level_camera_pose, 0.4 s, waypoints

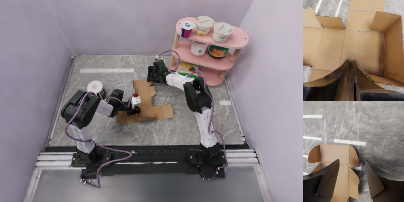R 29 899 703, -30 68 67, 95 28 14, 62. L -53 928 481, 86 46 21, 23 3 -97, 12. Camera 949, 2 86 51, 100 -3 0
R507725426470568567595528514062 L487732370586546521523503403012

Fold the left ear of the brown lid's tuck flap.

R506732426469568566595530513046 L486734368585549520524499403013
